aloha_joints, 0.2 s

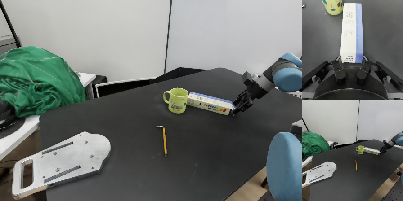R joints -240 -57 118 -148 -64 -94, 470 -323 30, 36 25 -90, 56 -83 0, 69. Camera 144 380 475, 70 -47 -54, -53 -85 4
[-4.184, -0.993, 2.052, -2.590, -1.111, -1.648, 0.81]

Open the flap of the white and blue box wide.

[-4.100, -1.023, 2.018, -2.570, -1.311, -1.556, 0.81]
